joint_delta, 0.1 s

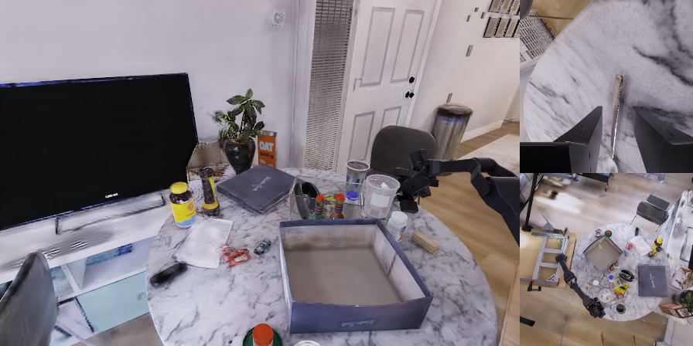R joints -45 153 124 -29 -14 94, 468 -415 21, 53 -20 -82, -55 66 -52, 23. Camera 181 588 599, 66 -59 -46, -67 -74 -1

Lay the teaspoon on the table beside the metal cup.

R495453448504497496497
